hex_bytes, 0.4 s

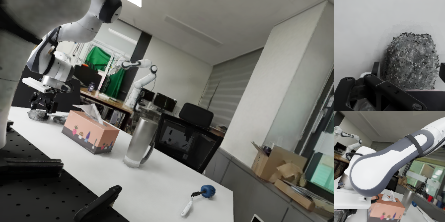R -584 322 913, 0 100 0, -98 0 22, 84. Camera 341, 2 4 100, 92 -40 0

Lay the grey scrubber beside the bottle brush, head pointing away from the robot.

8007F57FD80080080079A
